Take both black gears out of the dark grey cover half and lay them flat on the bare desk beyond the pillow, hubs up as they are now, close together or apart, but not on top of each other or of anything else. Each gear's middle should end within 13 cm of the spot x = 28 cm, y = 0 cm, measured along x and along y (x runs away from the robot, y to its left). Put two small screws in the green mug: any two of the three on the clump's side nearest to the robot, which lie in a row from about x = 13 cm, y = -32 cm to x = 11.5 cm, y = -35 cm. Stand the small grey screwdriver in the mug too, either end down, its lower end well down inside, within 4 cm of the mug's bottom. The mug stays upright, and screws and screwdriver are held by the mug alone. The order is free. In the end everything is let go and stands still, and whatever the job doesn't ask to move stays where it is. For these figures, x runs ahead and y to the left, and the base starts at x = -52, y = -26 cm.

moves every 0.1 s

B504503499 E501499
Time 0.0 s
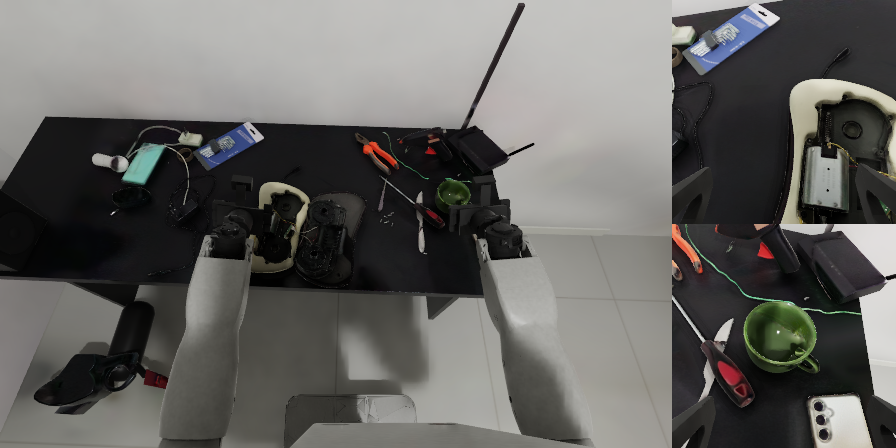C562 R588680364508562578599484503089e583649213 L446681363492561578599516498089e453649212 E500562

B508506500
B512508500
B515511500
B516512500
B516512500
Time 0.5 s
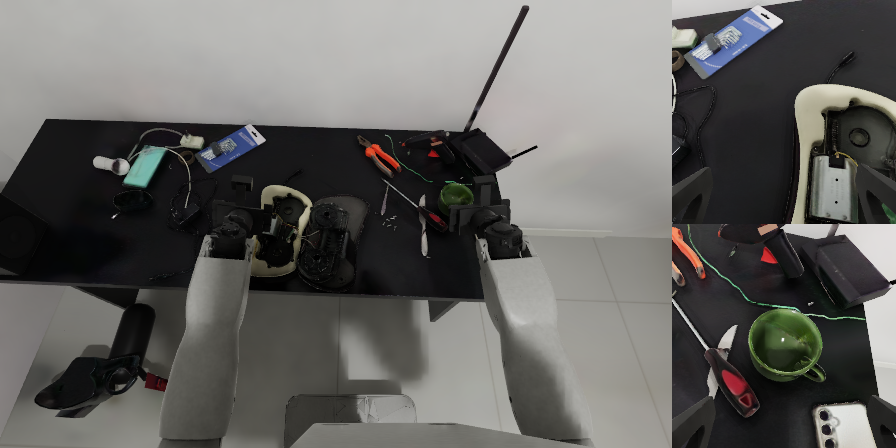C562 R587680358509562578599484501089e579648207 L445680359493561579599516496089e450648208 E500562

B516512500
B516512500
B516512500
B516512500
B517512500
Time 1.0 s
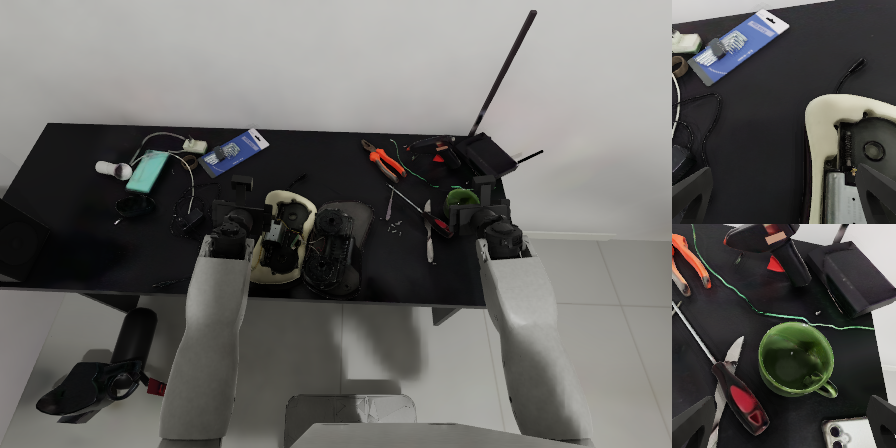C562 R585681362508562578599484503089e579650210 L442682361492561579599516498089e449650210 E500562

B517512500
B517512500
B516513500
B516513500
B516513500
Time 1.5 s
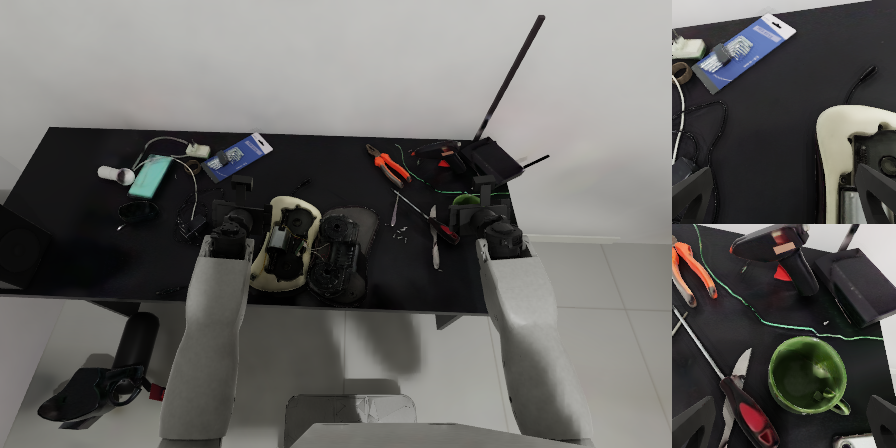C561 R591680365508562578599484503089e585648213 L448680364492561579599516498089e455648213 E500562

B516512500
B516512500
B516512500
B516512500
B517512500
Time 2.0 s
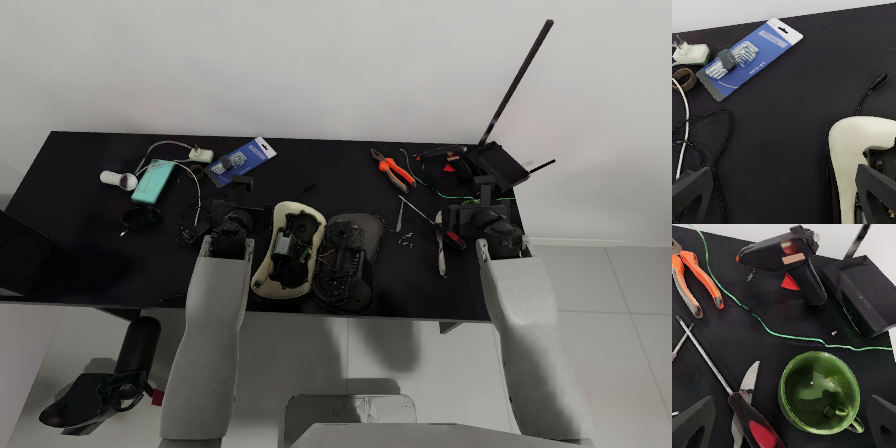C562 R587682360508562578599484502089e580650208 L444682359492561579599516497089e451650208 E500562

B517512500
B517512500
B516512500
B516512500
B516512500
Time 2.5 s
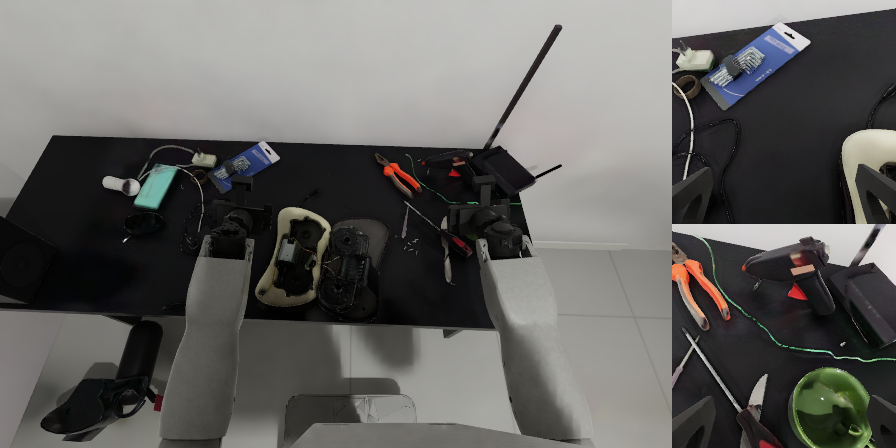C561 R588681363508562578599484502089e581650211 L445682363492561579599516497089e451650211 E500562

B516512500
B516512500
B516513500
B516513500
B517513500
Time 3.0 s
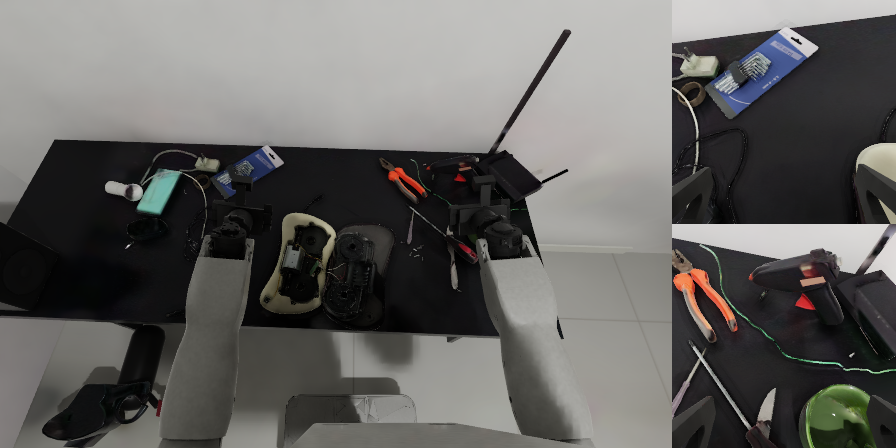C562 R587680367507562578599484504089e582649216 L444681365491561578599516498089e453649214 E500562

B517512500
B517512500
B516512500
B516512500
B516512500
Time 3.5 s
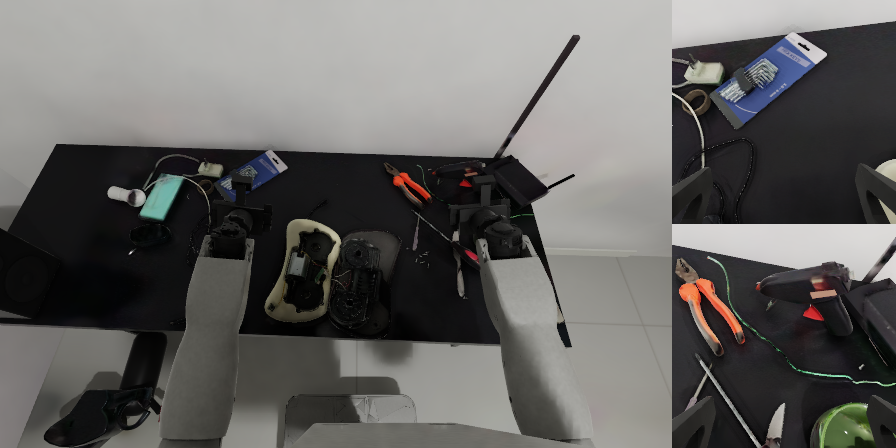C562 R585679357508562578599484502089e578647206 L443679357492561579599516497089e449647206 E500562

B516512500
B516512500
B516512500
B516512500
B517512500
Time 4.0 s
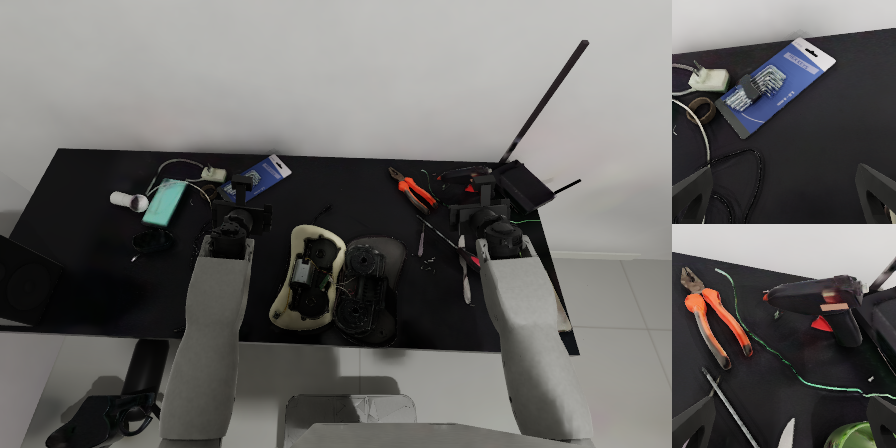C562 R585682361508562578599484503089e579650210 L443682361492561579599516498089e450650209 E500562

B513510500
B508507500
B504504500
hold
hold
hold
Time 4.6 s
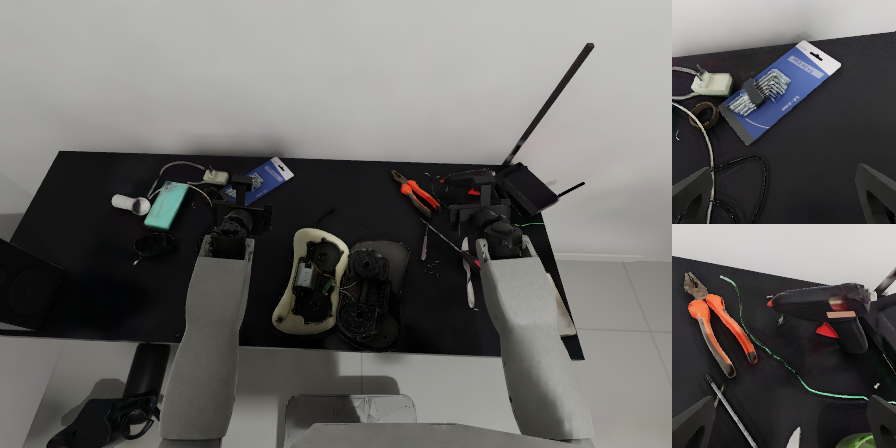C562 R588682358509562578599484502089e580650206 L445682359493561579599516497089e451650208 E500562

R497504494499501501460
R494507487497501502460
R485518470493503504460
R478526456490505505460
R471533445488506507474
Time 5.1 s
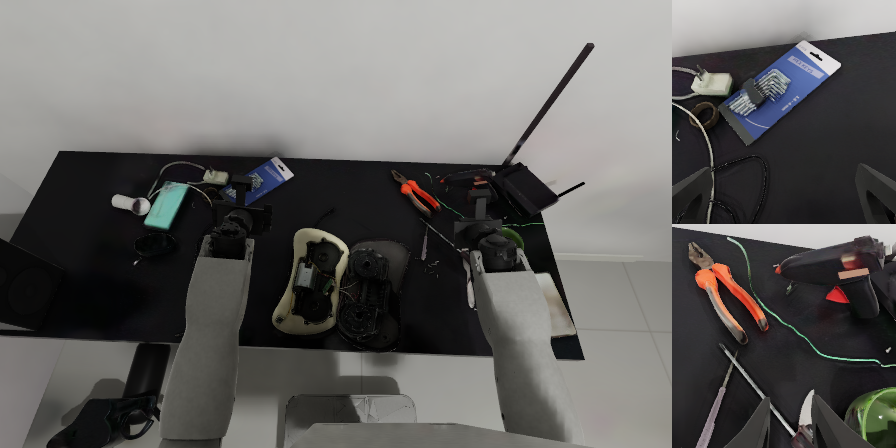C562 R585687349510567573599487499024e576651201 L445682359493561579599516497089e451650208 E500562

R468537441487505508490
R469536440487506508500
R470535440488506508500
R475536454490505507500e482493472
R484539466491504505500e494496483
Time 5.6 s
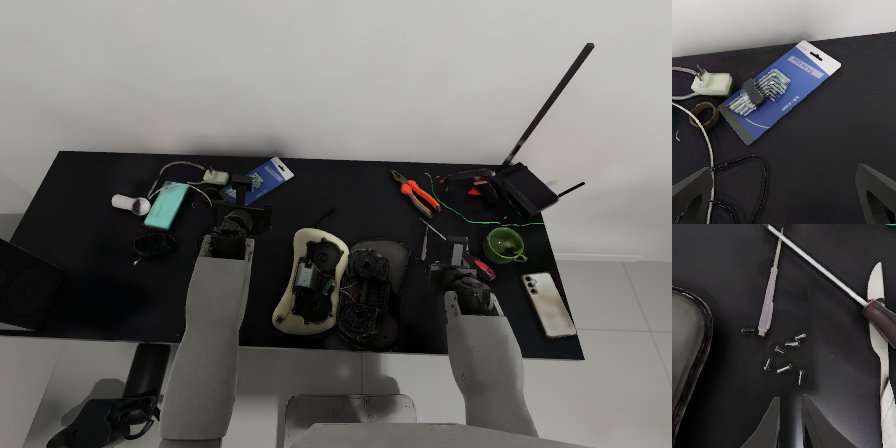C562 R569704322506582558600500490013e560648183 L445682359493561579599516497089e451650208 E500562

R498532486495502502500
R506523500
R507515506
R506511507e518503508
R504508506e520502506
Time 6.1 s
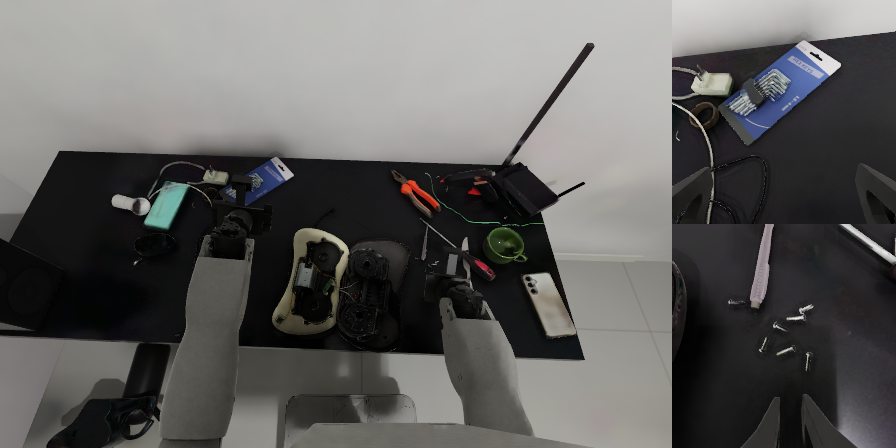C562 R569716320505584554599502488013e563648184 L445682359493561579599516497089e451650208 E500562

R506507505
R505505503
R501501502
hold
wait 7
R501502503
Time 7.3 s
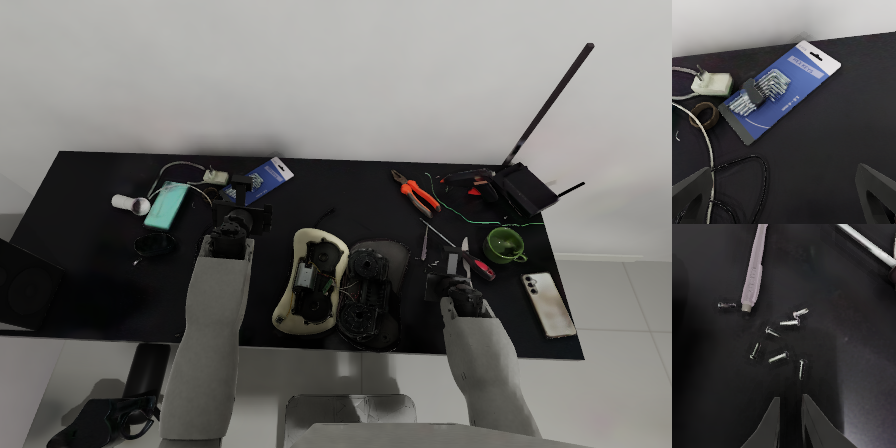C562 R570717321506584554599501489013e567649185 L445682359493561579599516497089e451650208 E500562

R502503505
R502503505
R503502505e511501505
R504503505e514501506
R507503504
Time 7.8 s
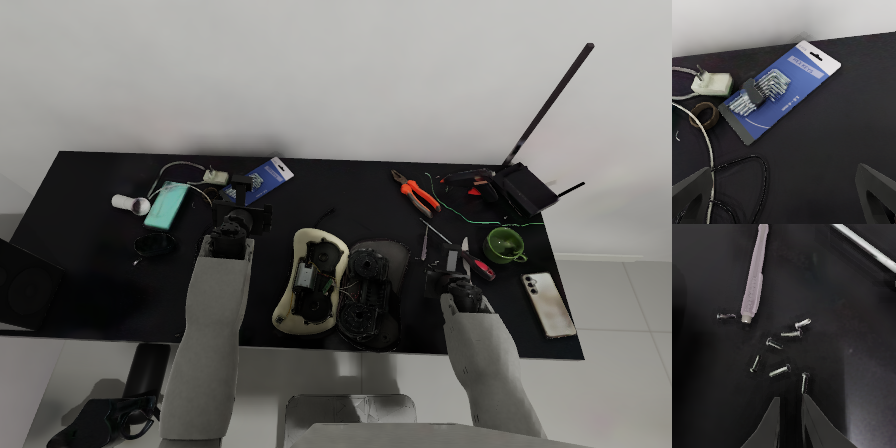C562 R571718323505584554599501489013e569649188 L445682359493561579599516497089e451650208 E500562

R506502505
R504503505
R502503505
R503503505e510501506
R504503506e512501506
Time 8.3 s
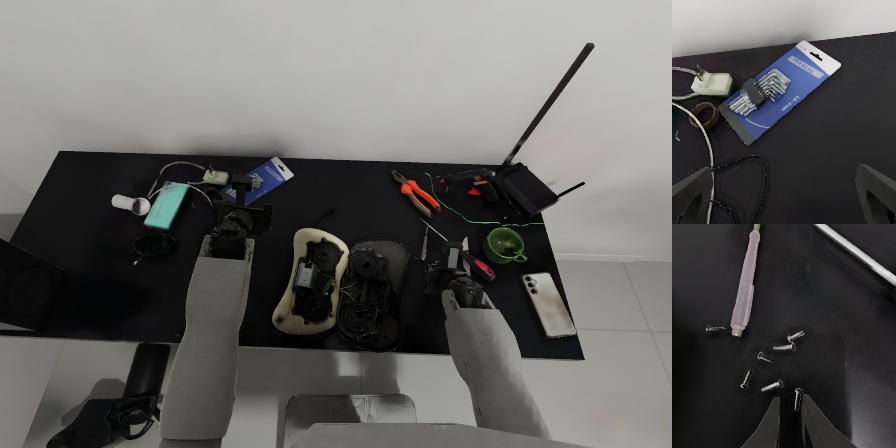C562 R572720325505584554599502488013e571650190 L445682359493561579599516497089e451650208 E500562

R506502505
R504503503
R501504500
R501505499
R501505499
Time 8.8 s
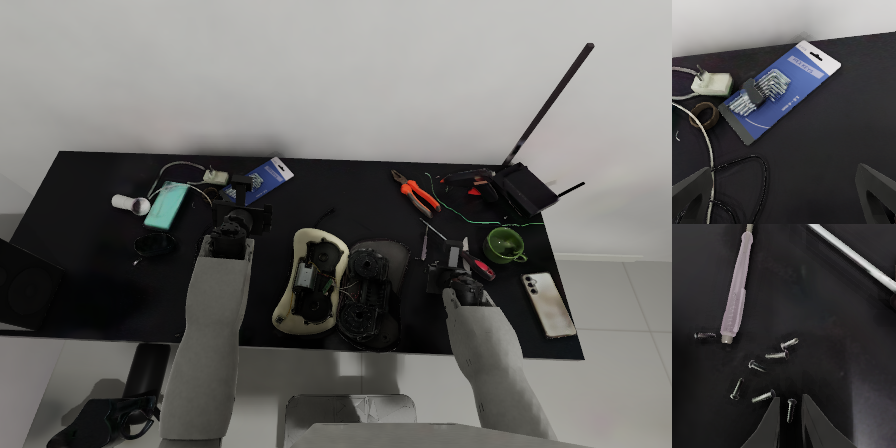C562 R573721327505584554599501489013e574650192 L445682359493561579599516497089e451650208 E500562

R501504499
R500504500e509500501
R501504500e510500501
R502504500
R503504499
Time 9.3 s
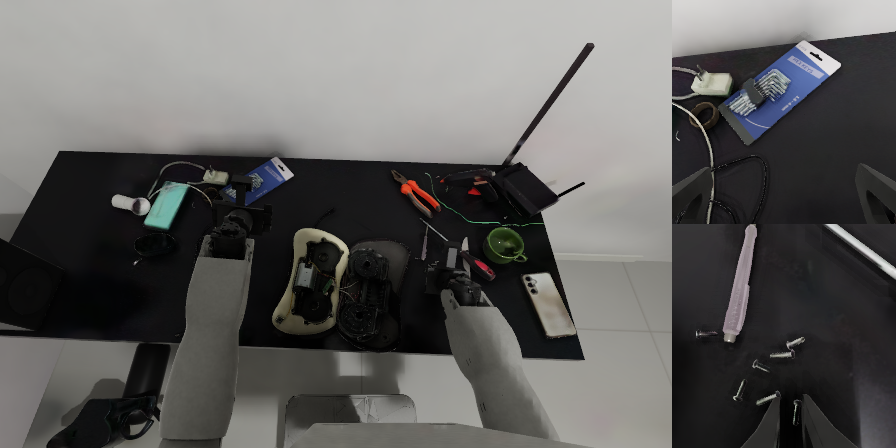C562 R572723327505584554599501489013e576650192 L445682359493561579599516497089e451650208 E500562

R502505499
R502505499
R502506499
R500500500500500500500
R500500500
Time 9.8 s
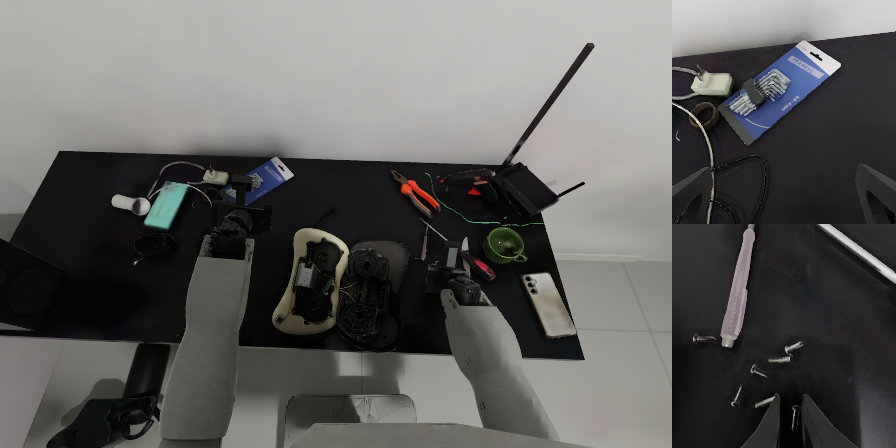C562 R573723327505584555599501488013e576650193 L445682359493561579599516497089e451650208 E500562

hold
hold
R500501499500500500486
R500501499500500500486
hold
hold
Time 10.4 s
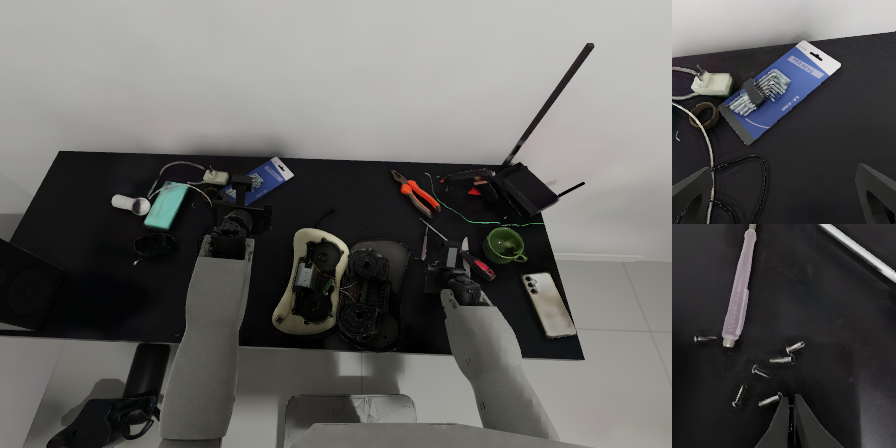C562 R573723327505584555599502489004e577650192 L445682359493561579599516497089e451650208 E500562

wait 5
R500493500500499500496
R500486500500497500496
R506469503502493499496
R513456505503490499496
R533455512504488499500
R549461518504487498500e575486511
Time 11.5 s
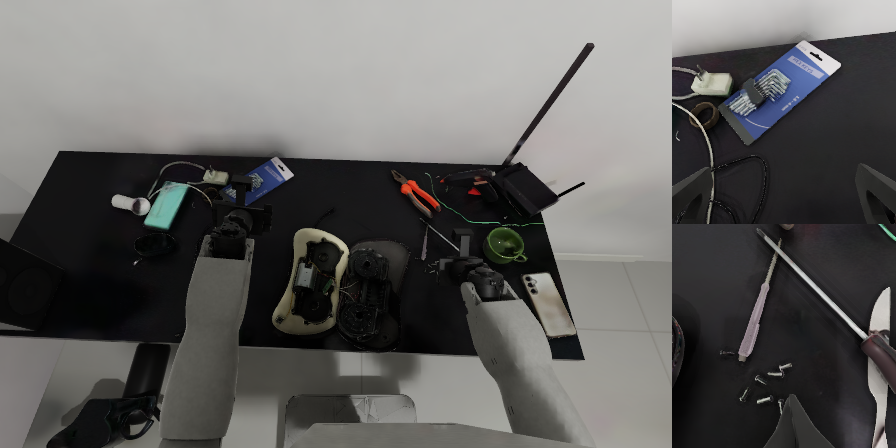C562 R577708330496581558600503503000e587648191 L445682359493561579599516497089e451650208 E500562

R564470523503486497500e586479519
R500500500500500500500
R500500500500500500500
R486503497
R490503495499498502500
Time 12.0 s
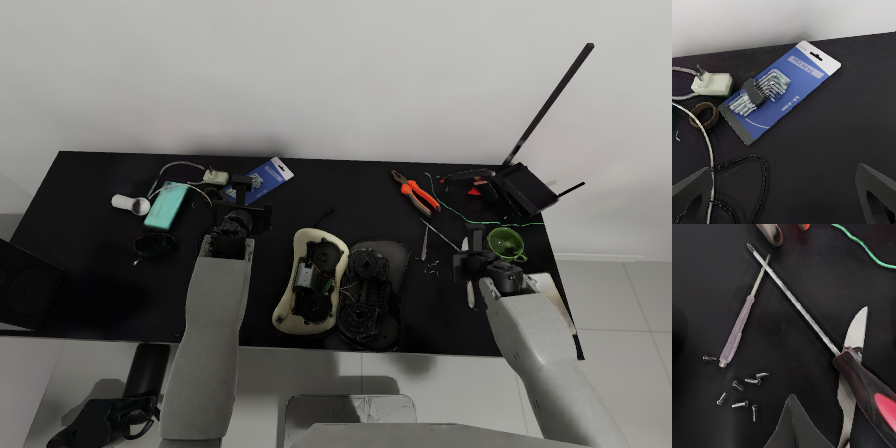C562 R581705332492581559600503508000e597646193 L445682359493561579599516497089e451650208 E500562

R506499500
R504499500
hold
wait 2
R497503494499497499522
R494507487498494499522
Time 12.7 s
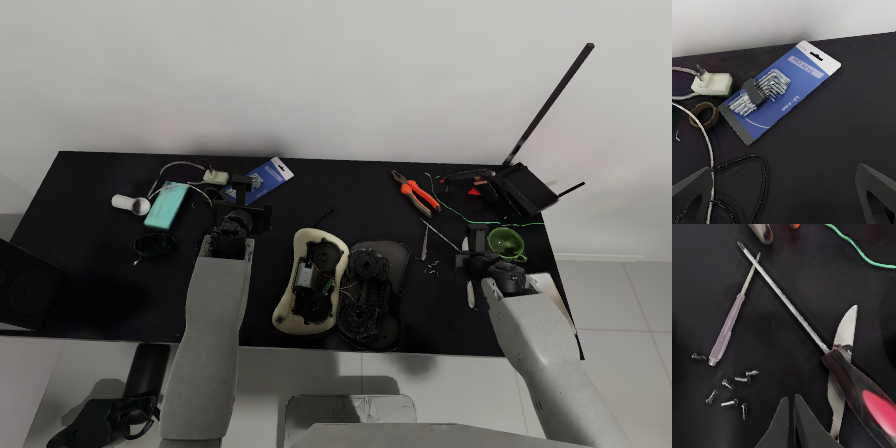C562 R583706331494581558600501509011e599646193 L445682359493561579599516497089e451650208 E500562

R490516477496489498517
R486522470495484497500
R489523481496489497500e527490501
R496520494498496498500e513496506
R499515504
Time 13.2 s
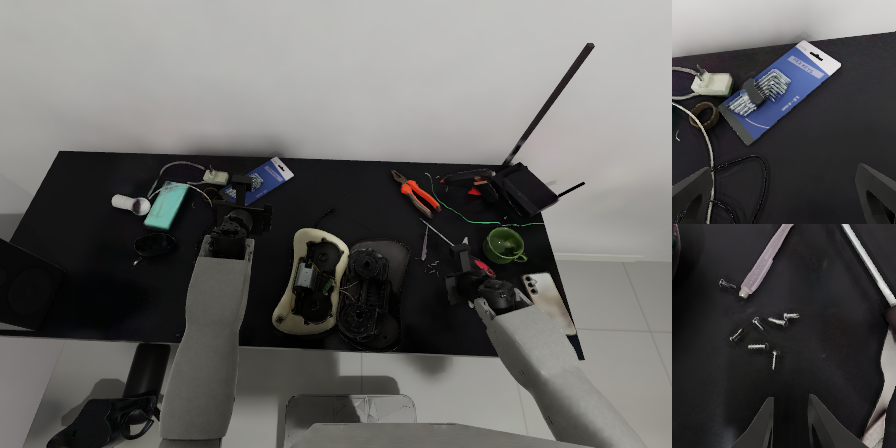C562 R577716321487585551597499525020e609642191 L445682359493561579599516497089e451650208 E500562

R495508508
R494506508
R492507506
R495506503
R497502502e503499503
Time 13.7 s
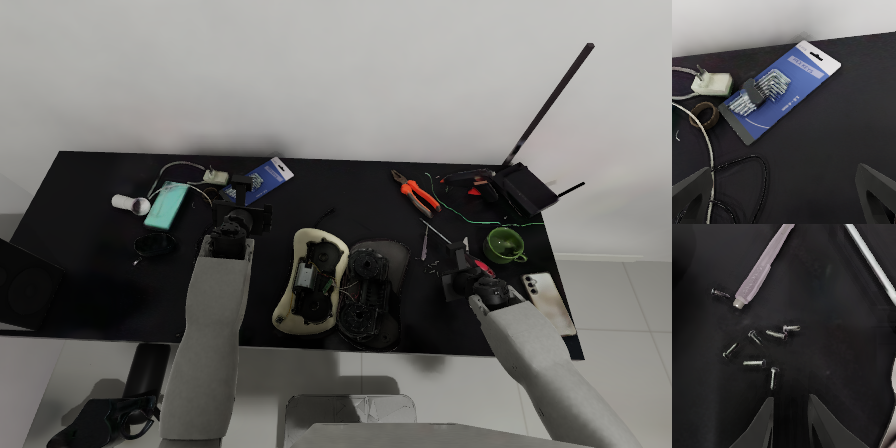C562 R577719324488585552597499525020e607643194 L445682359493561579599516497089e451650208 E500562

R498499502e504499502
R498499501
hold
hold
hold
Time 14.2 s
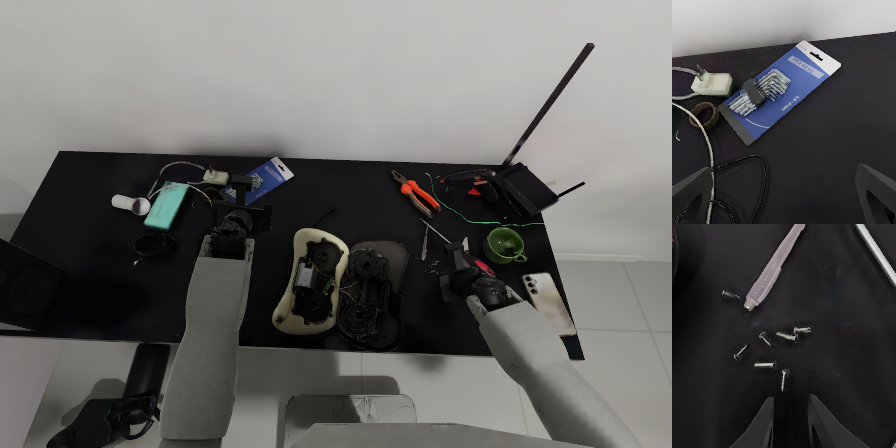C562 R575719324487585552597500525020e608643194 L445682359493561579599516497089e451650208 E500562

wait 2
R498501503
R497502505501500501500
R496503507
R496504506
R494505506
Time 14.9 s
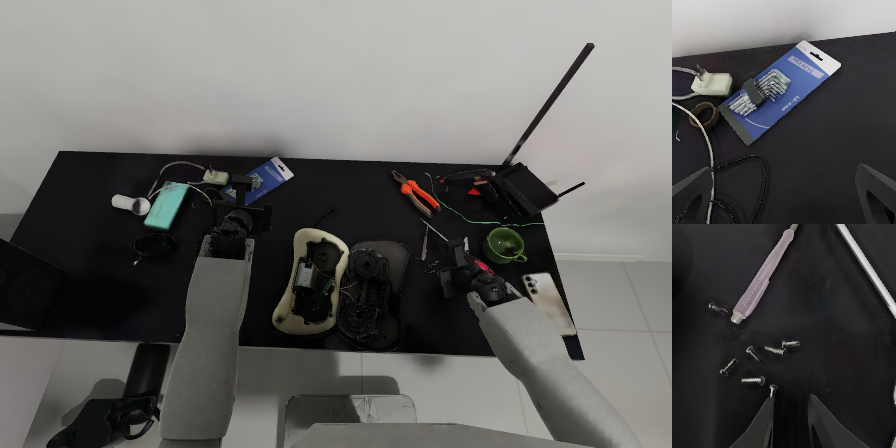C562 R576720327487584553597499524020e607644197 L445682359493561579599516497089e451650208 E500562

R493504505
R494505503e504499506
R497505501e506498505
R499505500
R504504500
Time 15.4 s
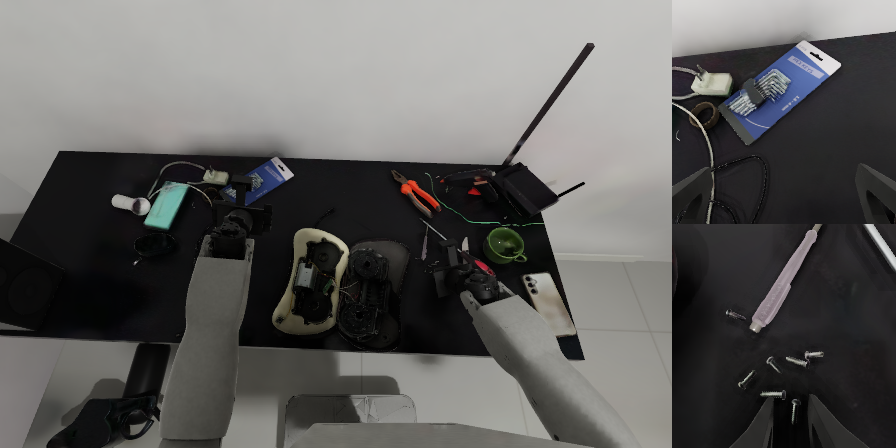C562 R573722328485584552597501525020e608644199 L445682359493561579599516497089e451650208 E500562

R502504500
R500504500
R499504500
R499505499
R500505499e505498502
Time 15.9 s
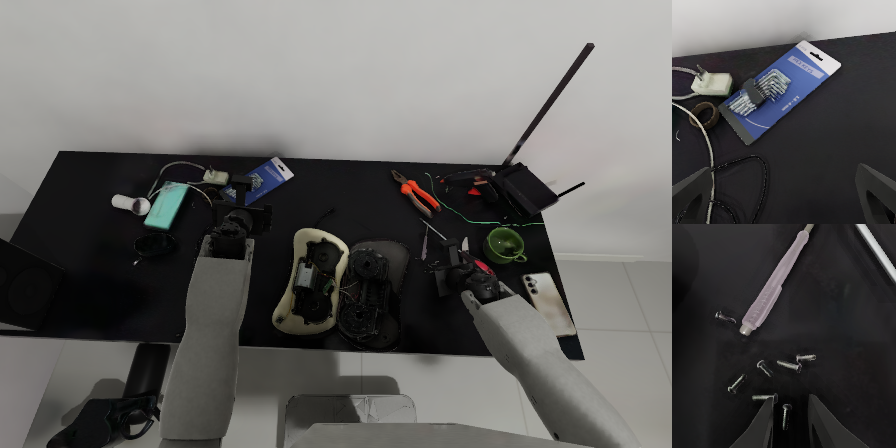C562 R574723329486584553597501525020e608644200 L445682359493561579599516497089e451650208 E500562

R501506498e506498503
R500500500500500500500
R500500500
hold
R498501498
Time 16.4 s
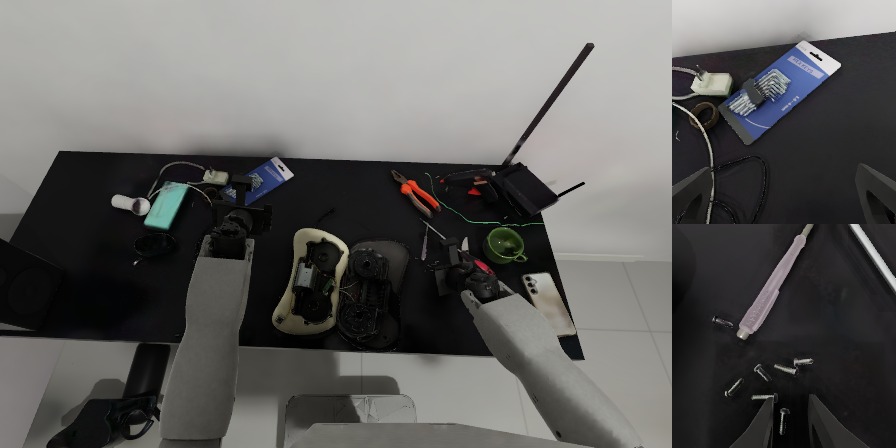C562 R574723329486583554597500525020e609643200 L445682359493561579599516497089e451650208 E500562

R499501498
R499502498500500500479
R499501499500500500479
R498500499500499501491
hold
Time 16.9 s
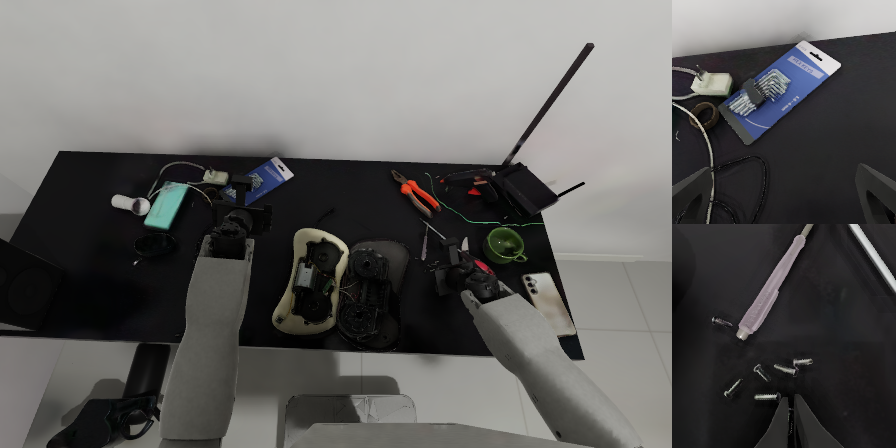C562 R574723329486583554597500525004e610643200 L445682359493561579599516497089e451650208 E500562

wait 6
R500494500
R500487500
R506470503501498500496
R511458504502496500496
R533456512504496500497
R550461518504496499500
